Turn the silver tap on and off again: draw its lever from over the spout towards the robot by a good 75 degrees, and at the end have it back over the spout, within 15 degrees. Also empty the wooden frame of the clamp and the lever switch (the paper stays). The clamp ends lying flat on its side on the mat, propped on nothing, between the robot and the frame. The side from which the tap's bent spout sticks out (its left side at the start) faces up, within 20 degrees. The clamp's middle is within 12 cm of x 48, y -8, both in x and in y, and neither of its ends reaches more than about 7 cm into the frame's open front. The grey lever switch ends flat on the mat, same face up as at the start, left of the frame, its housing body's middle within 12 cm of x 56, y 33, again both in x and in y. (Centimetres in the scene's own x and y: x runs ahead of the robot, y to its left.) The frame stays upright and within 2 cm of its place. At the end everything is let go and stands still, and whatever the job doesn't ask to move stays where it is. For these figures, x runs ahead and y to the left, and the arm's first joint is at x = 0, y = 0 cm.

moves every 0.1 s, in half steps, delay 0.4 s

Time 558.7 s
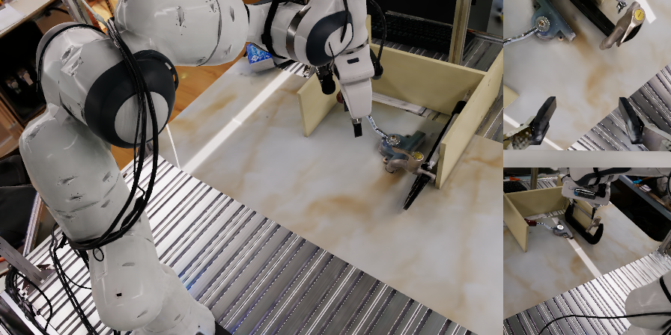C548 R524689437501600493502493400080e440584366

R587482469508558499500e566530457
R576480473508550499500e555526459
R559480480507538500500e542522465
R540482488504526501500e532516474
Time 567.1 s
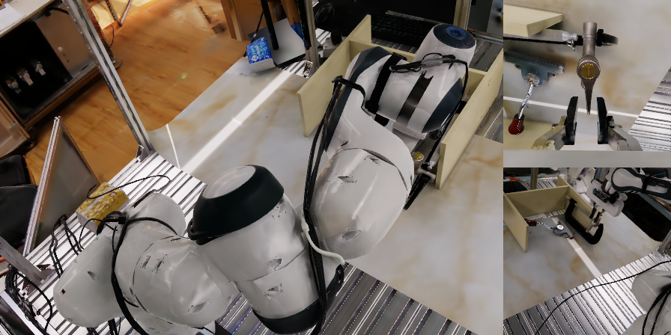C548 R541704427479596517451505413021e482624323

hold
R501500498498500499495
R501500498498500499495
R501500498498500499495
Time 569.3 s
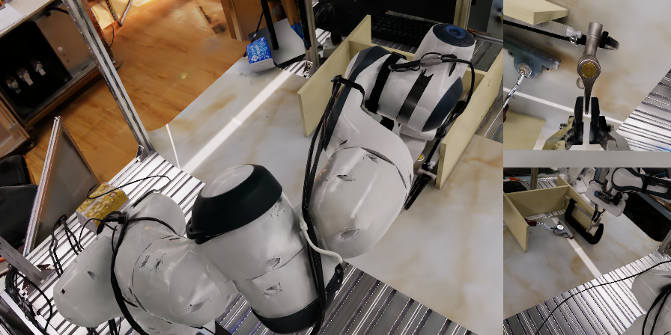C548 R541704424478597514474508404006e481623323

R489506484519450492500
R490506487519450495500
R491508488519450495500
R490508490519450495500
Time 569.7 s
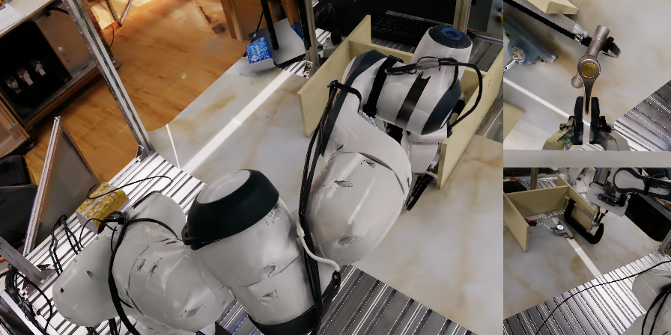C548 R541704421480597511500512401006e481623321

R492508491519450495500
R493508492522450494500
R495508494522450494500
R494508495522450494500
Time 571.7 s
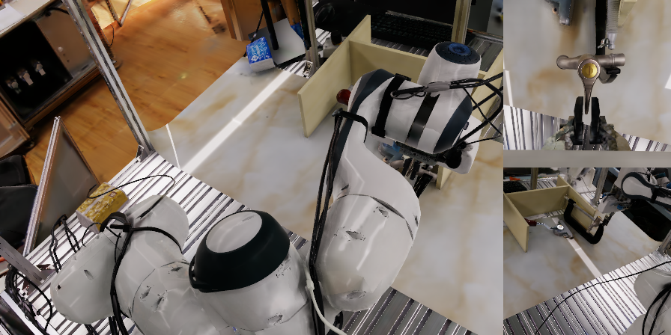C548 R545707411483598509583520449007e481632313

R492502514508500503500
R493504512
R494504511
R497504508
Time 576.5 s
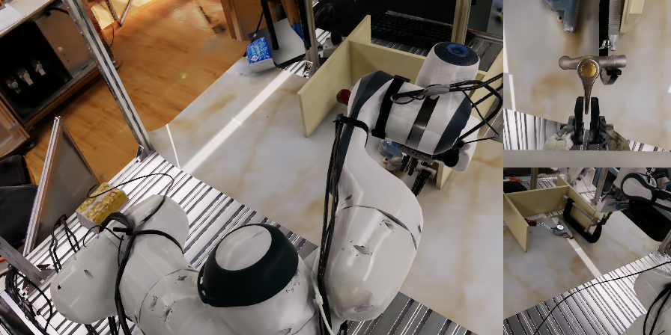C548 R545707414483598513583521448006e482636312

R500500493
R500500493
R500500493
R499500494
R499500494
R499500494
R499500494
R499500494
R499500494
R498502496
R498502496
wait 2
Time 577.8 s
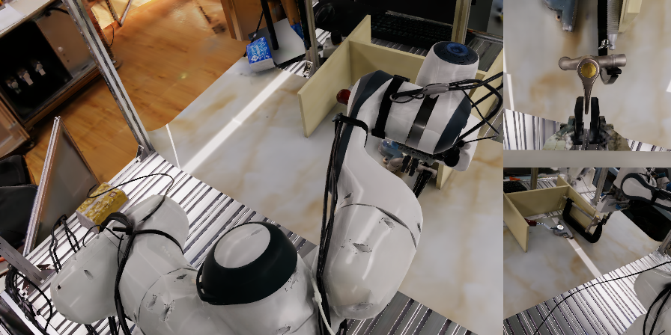C548 R545707414483598512583520448006e482635312

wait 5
R496502502499504502509
R495502506499508502500
R493500510496522505500
R486500515495534506500
R481498521494542508500
R476498527494544508500
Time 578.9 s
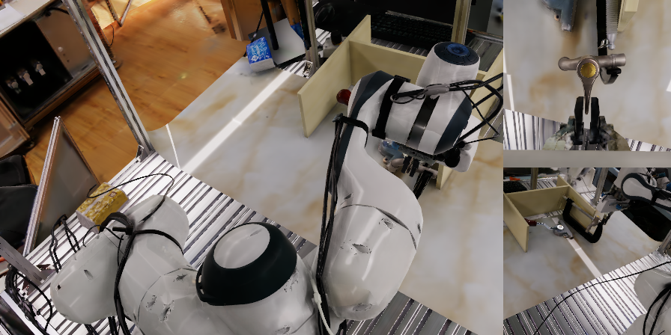C548 R545707413484598512582520446006e482635312

R473498532495546509500
R470496535494548511500
R472498536496550512500
R474498538496550512500
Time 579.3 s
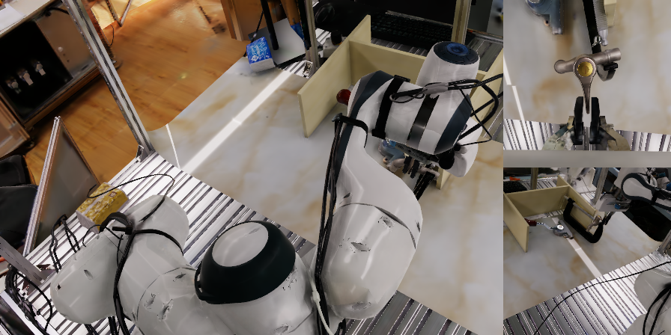C548 R545707413485598511570518431007e481634312

R476498537496550512500
R478498539496550512509
R479498540497550513500
R481500541497550513500
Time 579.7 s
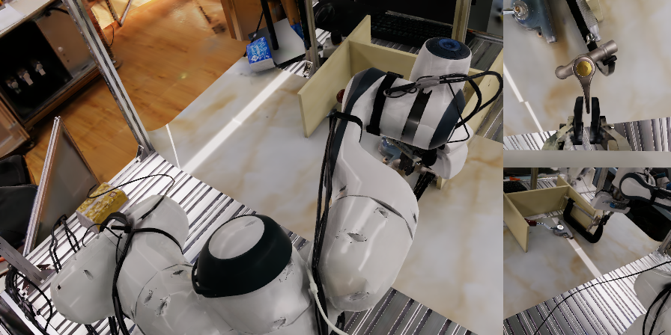C548 R544706415485598510550516415007e481632313

R483500542497550513500
R484500543497550513500
R487500543497552513500
R489500544497552513500
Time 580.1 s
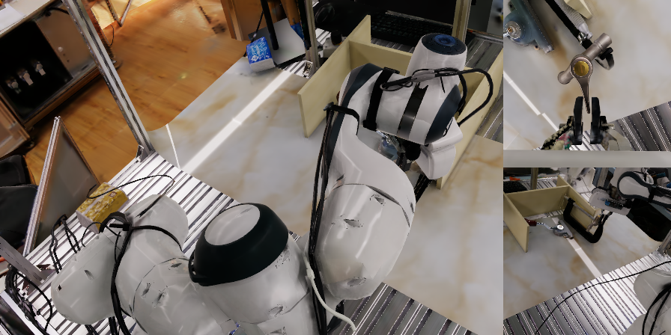C548 R542706417485598510526514404008e481629315

R491500544497552513500
R494500544496550515500
R497502543496550515500
R500502543495550514500
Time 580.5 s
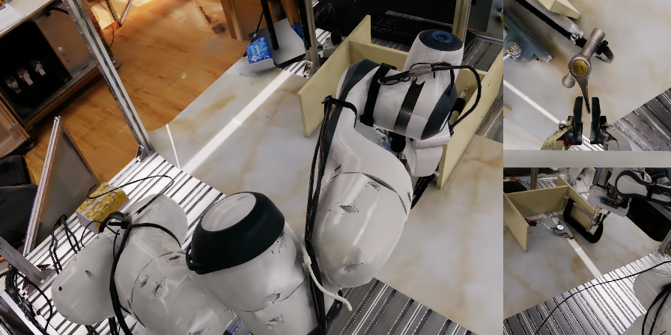C548 R542705420485598510500511401008e481627318

R501504541496546512500
R502504540497542510500
R502504534500532510500
R502506530501526508500
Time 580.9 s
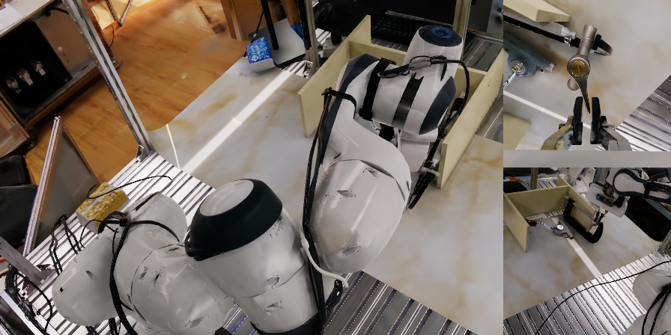C548 R541705422484598511475506403008e481624320

R502506527504516508500
R500506526504510508500
R499506524505506506500
R496506525505504506500
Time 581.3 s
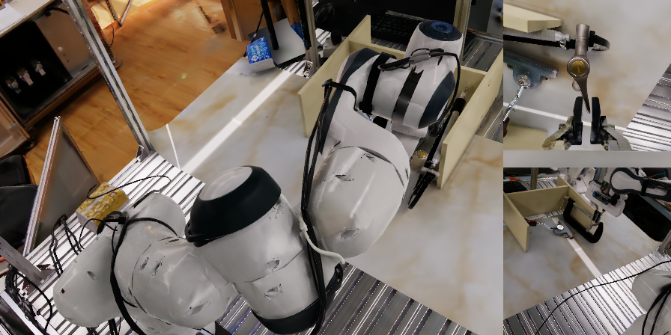C548 R542704424484598510458503409008e481623323

R496506525505504506500
R495508526505504506500
R495508526505502506500
R493508525505502506500
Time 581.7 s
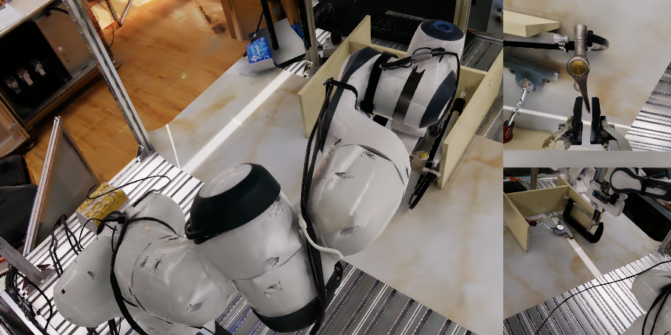C548 R543704424485598510456502410008e482623324

R493508525505502506500
R493508525505502506500
R493508525505502506500
R493508525505502506500
R493508525505502506500
R496506528505504506500
R497506530504506508500
R497506533504508508500
R499506534502508507500
R497508533504506508500
R496508532504504508500
R494508531505502506500
R494508531505502506500
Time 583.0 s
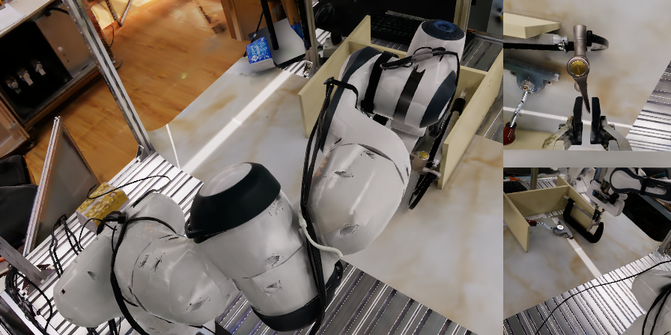C548 R543704425485598510453502412008e482622324

R493508532507502508500
R492508530505502506500
R492504527505500506500
R494494521
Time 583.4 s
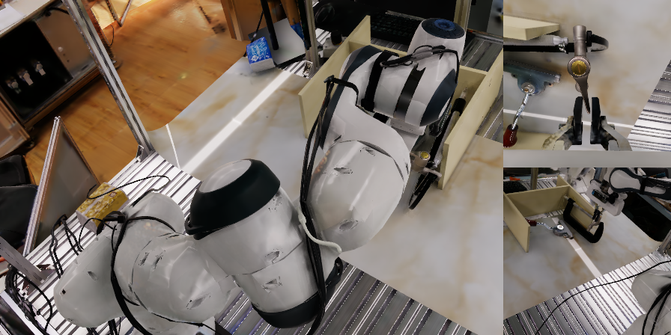C548 R543704425485598510452501412008e482622325

R498484516
R500482510
R501486506
R500488503
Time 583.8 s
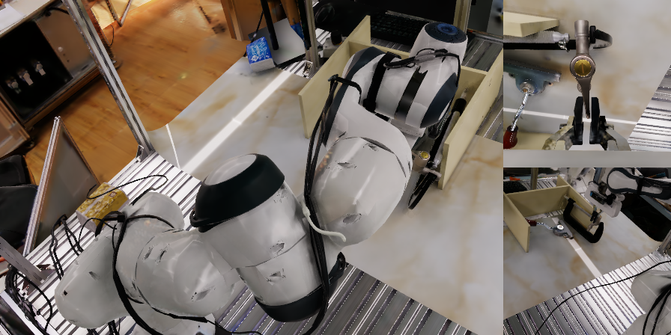C548 R542707427481598510451500413006e483623327

R497492500
R497498498
R498500496
R496502495
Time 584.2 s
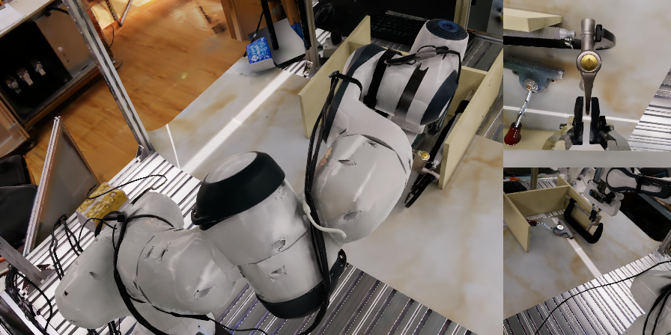C548 R543705429482598512451501413006e483623328

R496502495
R496502495
R496502495
R495504496
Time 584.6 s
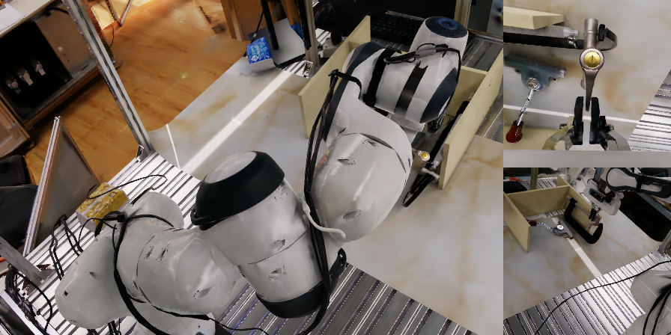C548 R543705429482598512451502413006e483622328

R494504498
R494504501
R494504501
R494504501
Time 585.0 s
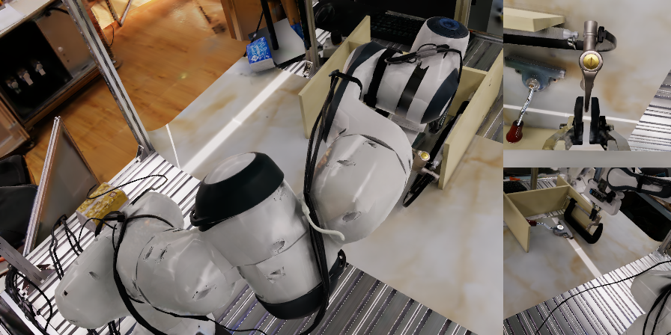C548 R543705429482598512451502413006e483622328

R496502502
R497502500
hold
hold
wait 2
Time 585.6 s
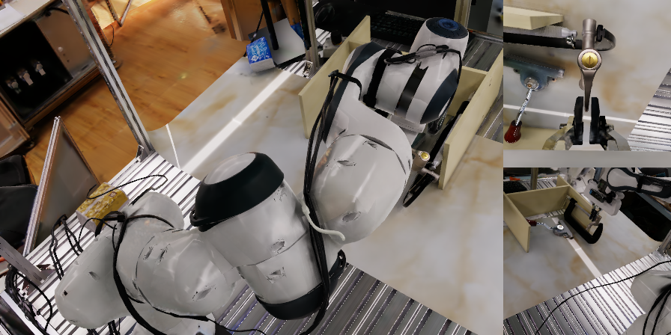C548 R542705429481598512452501412006e483622327

hold
hold
hold
R499500502
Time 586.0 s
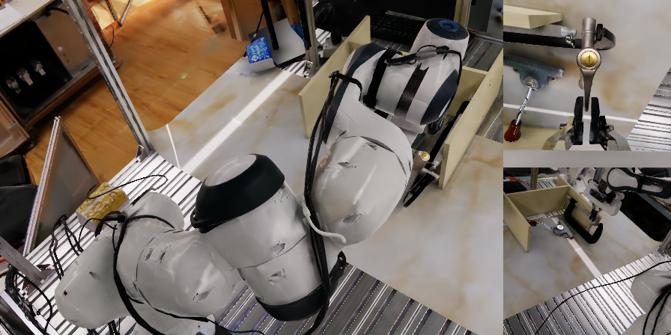C548 R542705429481597512452502413006e483623327

R498500503
R492502507
R488504509
R485504509
R484506511
R490504507
R492504507
R494504508501504496500
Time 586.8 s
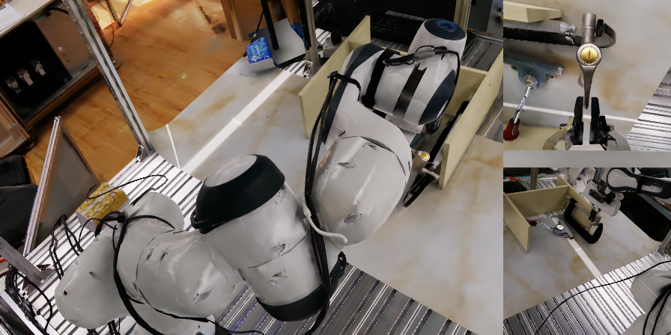C548 R540706429480597512453501412006e483623327

R497504508501504496500
R500504507501504496500
R504502505501504496500
R505502504501504496500
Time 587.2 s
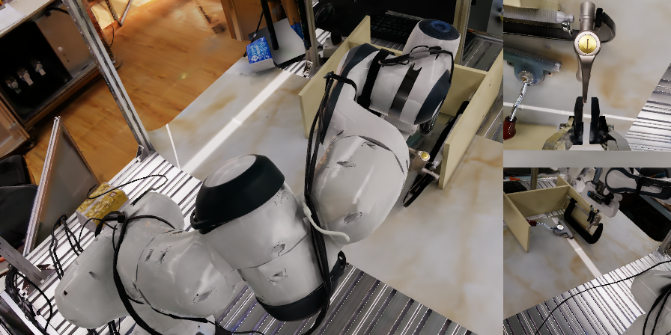C548 R538706430479597512453501412006e483623327

R506500502501504496500
R506500502
R506502499
R504500498
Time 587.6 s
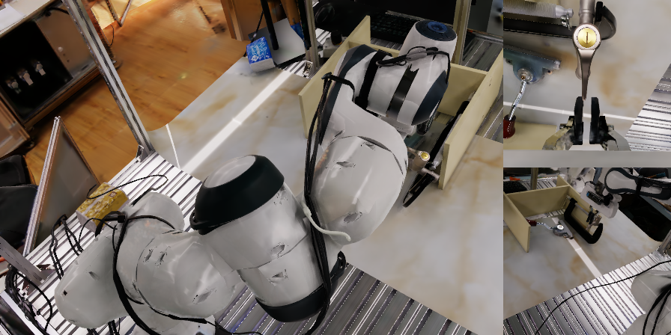C548 R537706431480597512452501412006e483623327

R504502498
R504502498
R502500497
R502500497
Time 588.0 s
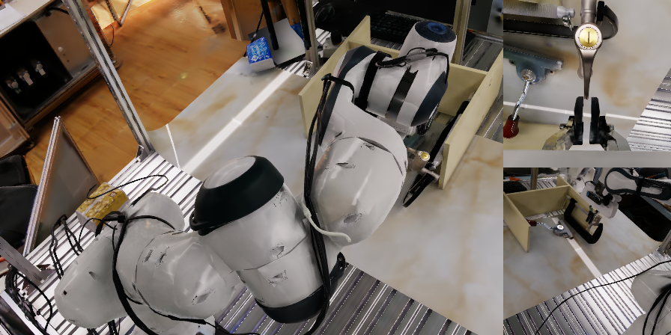C548 R537706431480597514451502413006e483623326

hold
hold
R506476495498500499515
R510452493498500499515
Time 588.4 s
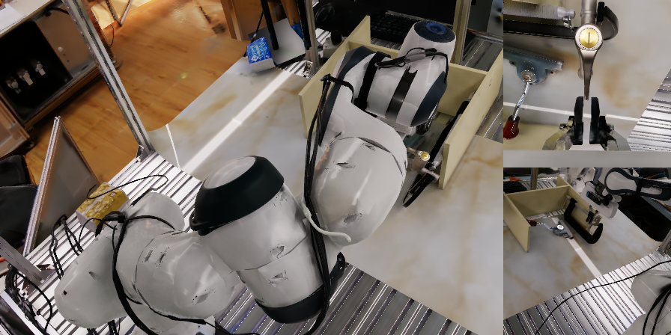C548 R538707431481597513451502413006e483623326

R520426487497494498518
R527408481497488498511
R541426479496462492513
R553450480497436490508
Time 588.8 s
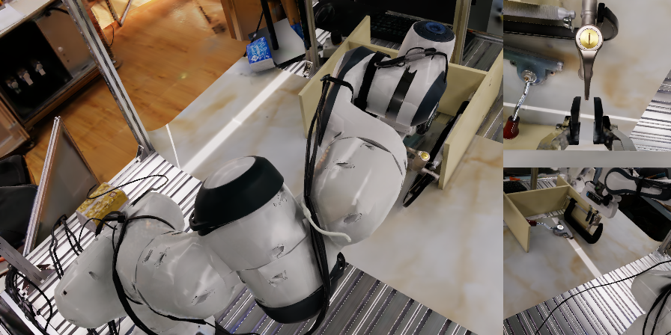C548 R538705431482597514451503413020e482622326

R561480484497420488509
R566502490495412486506
R565514497495410486508
R564522502497408488506
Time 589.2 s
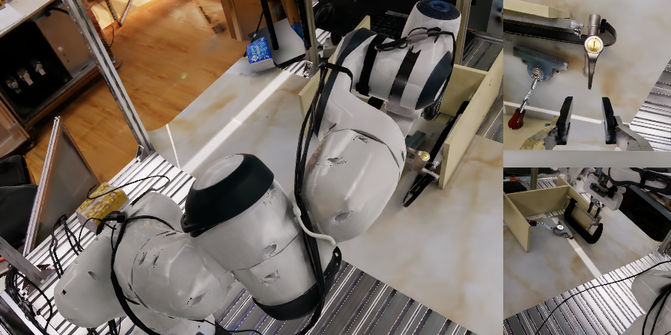C548 R542695429485598511463505407038e481620327

R565524504497408490508
R565528504499410492506
R560528504499416494507
R555530504501422496505
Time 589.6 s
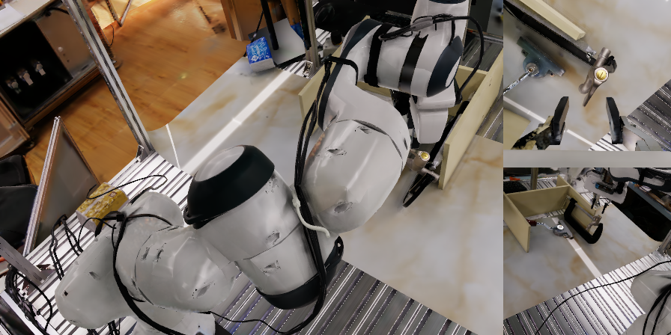C548 R552694426493600503508503400048e482620330

R537526508502448501500
R523522510502470504500
R512518514502484507500
R509516515502490507500
